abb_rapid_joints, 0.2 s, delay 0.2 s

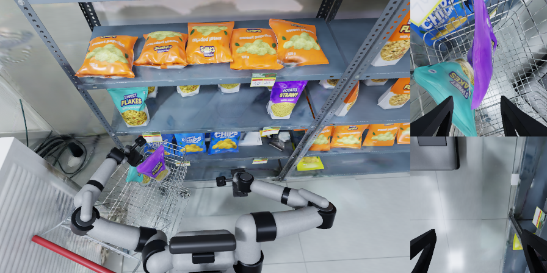R joints -55 73 -74 -141 -6 57 -57, 314 -185 -48, 3 0 -100, 100 -1 3, 89. L joints 47 128 62 -106 79 43 -37, 492 314 -27, 29 -27 -92, -70 -71 -1, 48. Camera -93 -9 1124, 52 -2 -86, -6 -100 -1
T_ROB_R: MoveAbsJ [-55.2,73.2,-73.7,-141.0,-6.1,57.2,-57.2], vmax, fine, tool0;
T_ROB_R: g_MoveTo 89.3;
T_ROB_L: MoveAbsJ [47.1,127.8,62.3,-105.6,79.2,42.9,-37.1], vmax, fine, tool0;
T_ROB_L: g_MoveTo 48.3;

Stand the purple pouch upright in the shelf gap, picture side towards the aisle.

T_ROB_R: g_MoveTo 89.1;
T_ROB_L: MoveAbsJ [52.9,137.5,59.7,-99.7,85.7,34.5,-31.4], vmax, fine, tool0;
T_ROB_L: g_MoveTo 48.0;
